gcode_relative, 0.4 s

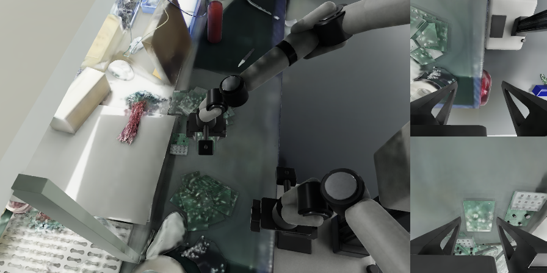R 511 -84 20, -1 0 -100, 99 16 -1, 73. L 295 192 140, -3 2 -100, -100 -4 3, 89. Camera 435 379 821, 9 -50 -86, -98 -18 0

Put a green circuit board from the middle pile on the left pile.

T1 G91 G1 X0.1 Y0.9 Z-4.7 A0.0 B0.0 C0.0 S73.8
